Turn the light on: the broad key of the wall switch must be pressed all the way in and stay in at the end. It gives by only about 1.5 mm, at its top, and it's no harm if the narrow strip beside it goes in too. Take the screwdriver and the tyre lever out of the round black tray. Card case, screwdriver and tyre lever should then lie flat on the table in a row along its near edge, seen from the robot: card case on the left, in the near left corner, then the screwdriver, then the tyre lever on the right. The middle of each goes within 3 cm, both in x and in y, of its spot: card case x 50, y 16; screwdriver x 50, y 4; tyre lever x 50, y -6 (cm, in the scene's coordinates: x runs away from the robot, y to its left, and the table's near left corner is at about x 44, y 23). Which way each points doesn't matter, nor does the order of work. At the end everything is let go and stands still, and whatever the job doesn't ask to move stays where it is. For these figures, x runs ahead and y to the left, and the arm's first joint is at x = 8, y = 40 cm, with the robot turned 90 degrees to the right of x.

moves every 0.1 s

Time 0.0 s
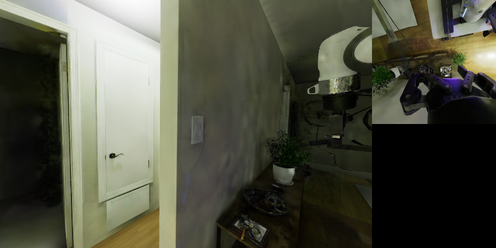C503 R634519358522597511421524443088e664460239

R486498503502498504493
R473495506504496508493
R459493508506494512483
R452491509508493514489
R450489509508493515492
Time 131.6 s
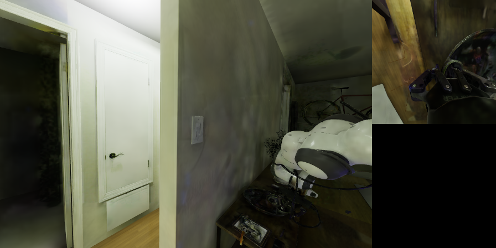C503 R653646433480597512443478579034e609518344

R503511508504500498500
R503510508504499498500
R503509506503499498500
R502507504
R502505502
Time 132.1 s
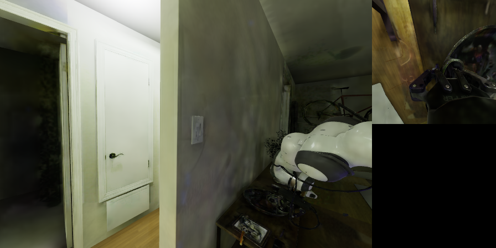C503 R654648435481597515442477578034e610520344

R502503500
R502502499
R502502498
R501501498
R501501498
R501501498
R501501498
R501501498
R501501498
R501501498
R503501499
R506501501501498500500
R508501502
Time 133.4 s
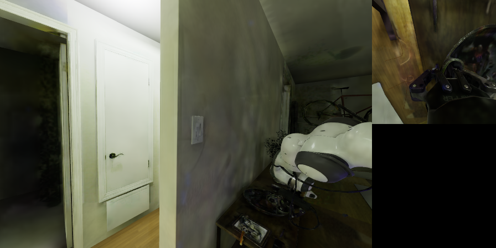C503 R654648435481597516441476577034e610520344

R510501503501497500500
R511501504502496499500
R511501505502496499500
R510501505503496500500
R510501506503496500500
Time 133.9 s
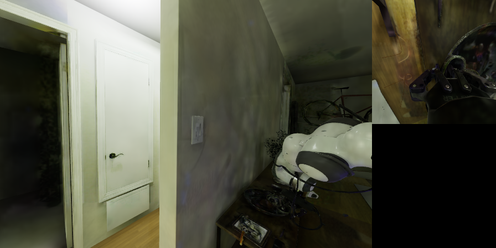C503 R657648436481597517438475574034e612520345

R510500506503496500500
R510500506504495501500
R510500506504495501500
R511500507504495501500
R508500505503497501500
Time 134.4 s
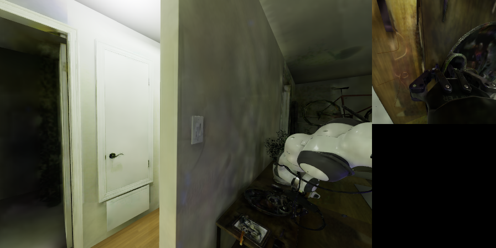C503 R660648437479596520433471569034e614521346

R506500504
R504500503
R502500502
R502499502
R502499502
R502499502
R502500502
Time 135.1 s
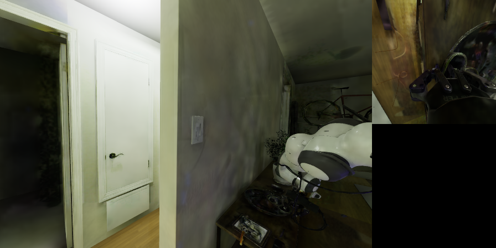C503 R661648438479595521433470568034e615521346

R501500502
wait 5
R496498501
R494496501500501500500
R491496501500502500500
R488496502500503500500
R488496502500503500500
R485496503500504500500
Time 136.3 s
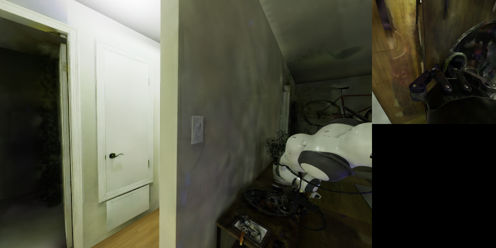C503 R661649438479595521433470568034e615521346

R484495503500505500500
R484495503500505500500
R484495504500505500500
R483495504500506500500
R485494503500505500500
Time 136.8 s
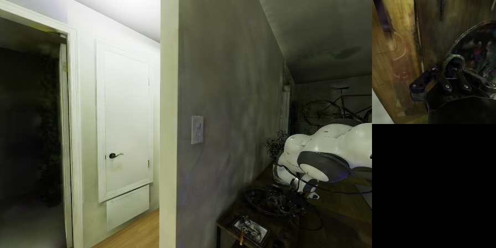C503 R658649439480595521435470570034e614521346

R486494503500504500500
R486494503500504500500
R487494503501503500500
R487494503501503500500
R487494503
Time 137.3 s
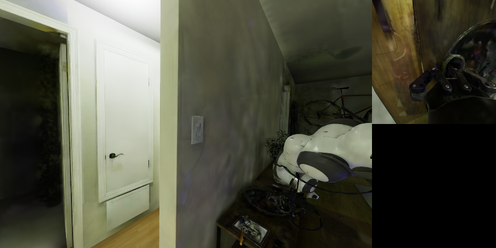C503 R658649439480596522436470571034e613521346

R488494502
R491494501
R496494500
R500494500
R503494499
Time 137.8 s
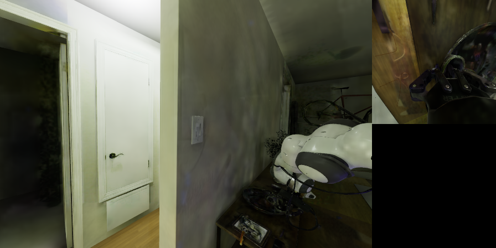C503 R654649440481596523438470572034e611521345

R503494499
R503495499
R502496499
R501498498
R500499498
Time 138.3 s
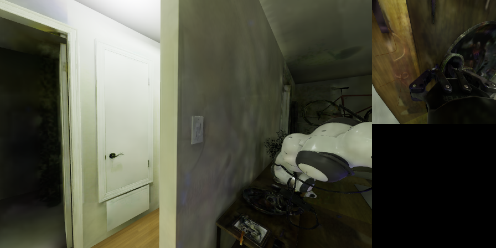C503 R655647440481595524438470573034e611520345

hold
R499501498
R499501498
R499502498
R499501499
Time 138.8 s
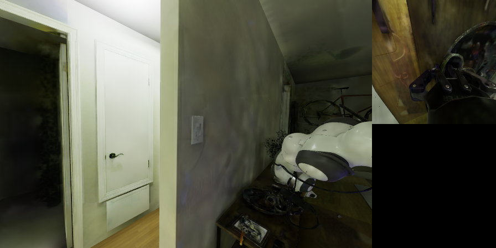C503 R655647440481595523438470572034e611520345

hold
hold
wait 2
R502501499
R504502497501500501500
R505502499
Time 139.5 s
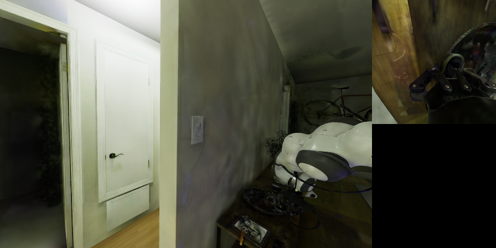C503 R656647439480595523438470572034e612520345

R506502500502500502500
R505501503502501503500
R503501505502501503500
R502501507502501503500
R502502508503501502500
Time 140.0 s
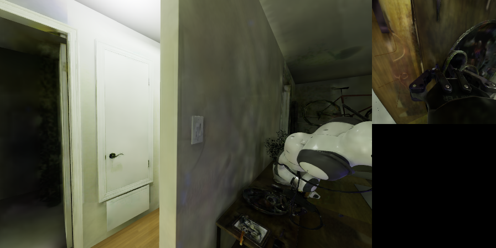C503 R658647439479595523438468572034e614520346

R500502508503501502500
R499503508
R498503507
R497503507
R497503507
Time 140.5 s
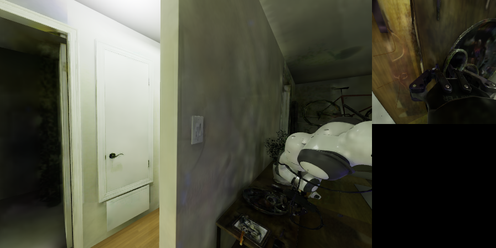C503 R659647439478594524439467572034e614520346

R497503507
R498503506
R500502505
R501502504
R501502504
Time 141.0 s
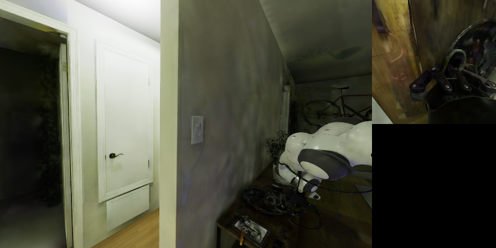C503 R658647440476594526439465572034e615520346

R501502503
R501502502
R501502501
R501502501
R501502501
R501502501
R501502500
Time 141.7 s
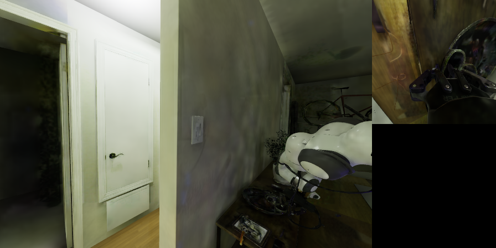C503 R658647441477594526440465571034e615520346

R501502500
R501502499
R501502499
R500499497499499498500
R499495495499499497500
R499490494499500495500
R499486492498500494500
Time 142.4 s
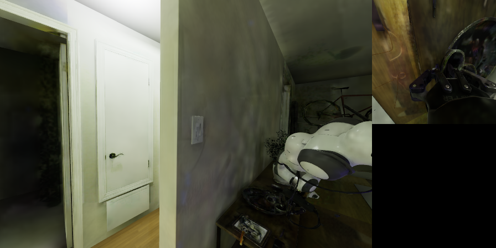C503 R658647442479594527438465571034e614520346

R502477490496502492500
R506468486494505490500
R510462488493507488500
R511460490493508488500
R514466501493509487500
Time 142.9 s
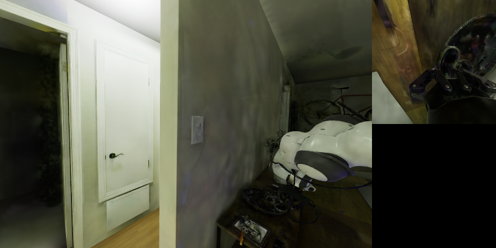C503 R660640443492597524438476574034e608519343

R519474510493510487500
R518483507494509490500
R522491511495508490500
R523495512495507490500
R522496513494507490500
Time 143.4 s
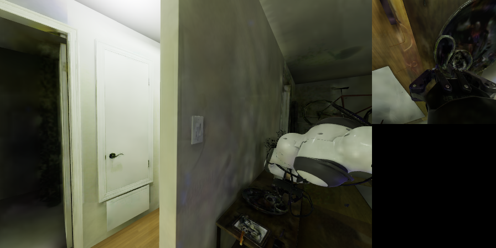C503 R663635448503598522442484580034e606521343

R520495513495506492500
R518495510495506493500
R517494507495505495500
R516493505494505495500
R515493503494505496500
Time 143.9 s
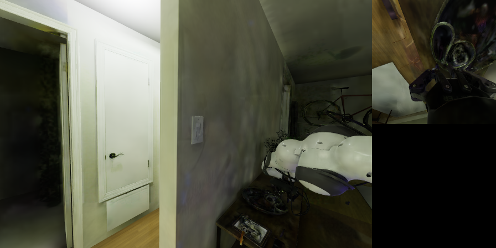C503 R667635454513597520444490583034e608528344

R514492502494505496500
R514492502494505496500
R512492499494504497500
R511492497495503498500
R510492495495503499500
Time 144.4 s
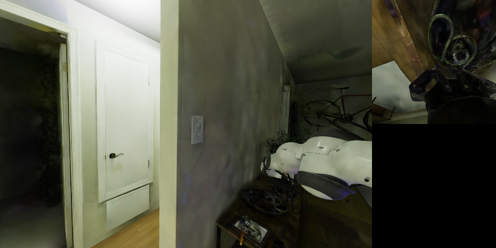C503 R669636457516597519446492584034e610531345

R509491493495503499500
R509490493495503499500
R508490492495503499500
R506491493496502500500
R503494495497502500500
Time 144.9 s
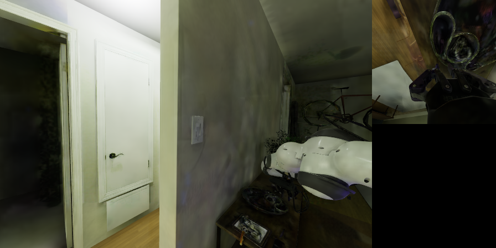C503 R671634456518597516447496585034e610531345

R500497496
R498499498
R498499499
R498499499
hold
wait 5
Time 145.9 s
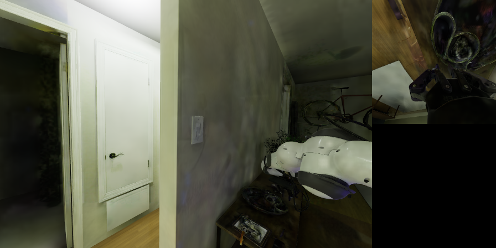C503 R671633455518597514448497585034e610531345

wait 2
R499501499
R499501498
R492501488500498506500
R485501479500496511500
R477500468500494516500
R471498462500493519500
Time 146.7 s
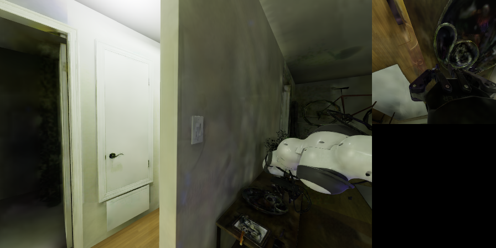C503 R667635450509599513446493584034e610526345

R476496469501495516500
R475496467501495516500
R474496465502494518500
R478500469502495516500
R484502475502496513500
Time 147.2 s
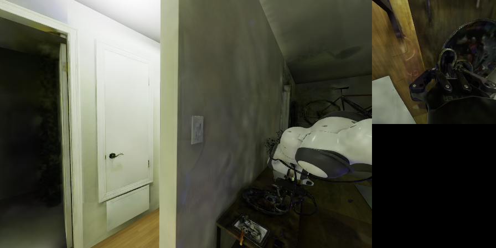C503 R657635439488599512442483580034e609516343

R491509486503498508500
R497516494503499505500
R502520500504500503500
R506521504504501501500
R510520507504501500500
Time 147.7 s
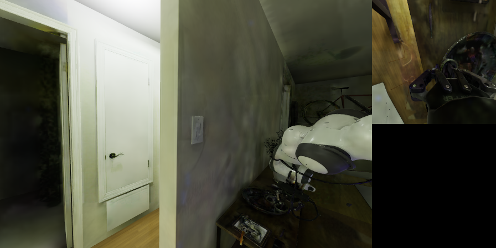C503 R652640435480597512442479579034e610514343

R512521510504501498500
R514518511504501497500
R514518514504501497500
R515518515505501497500
R515517515505501497500
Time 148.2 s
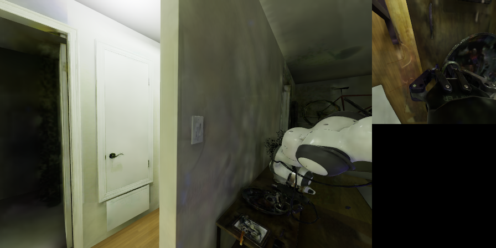C503 R651643434478597511442478579034e610516343

R516518515505501496500
R516518515504501496500
R516518515504501496500
R516518515504502496500
R516516514504502496500
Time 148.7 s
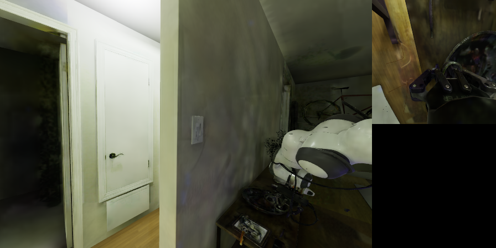C503 R651646435478597512442478578034e611518344

R516513513504502496500
R516511513504502496500
R516511512504502497500
R516511512504502497500
R514510510503502497500
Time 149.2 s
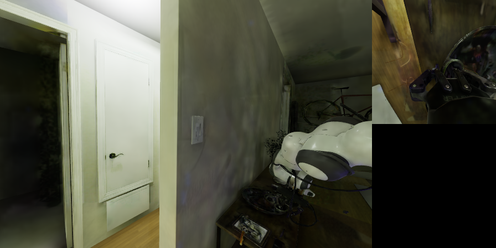C503 R652647437480597514443477579034e611519345

R510508507502500498500
R505505503
R503503500
R503502499
R502502499
